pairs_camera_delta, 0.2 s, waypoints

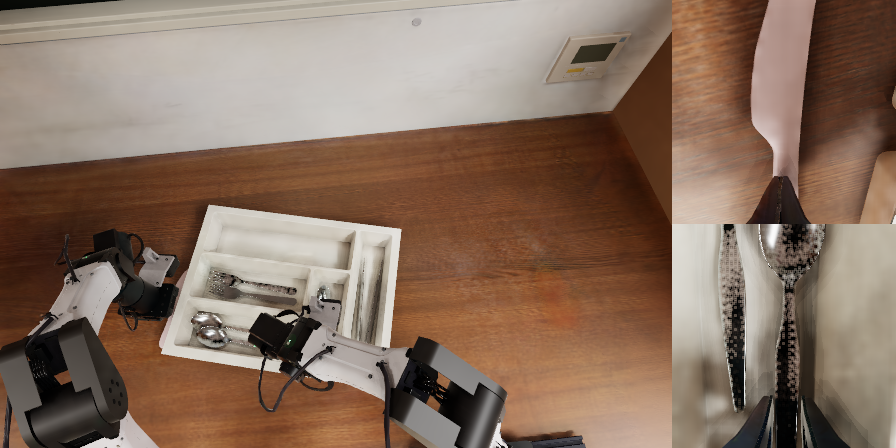R -19 251 880, 16 21 96, 98 7 -18, 15. L -349 180 920, 15 43 89, 98 1 -17, 0. Camera 917, -2 -45 -89

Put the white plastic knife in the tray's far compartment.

R: position x=+0 y=+0 z=+0 rotation rx=-0.1 ry=+0.0 rz=+0.0 grip=+6 | L: position x=+2 y=+14 z=+7 rotation rx=-2.5 ry=+0.2 rz=+0.0
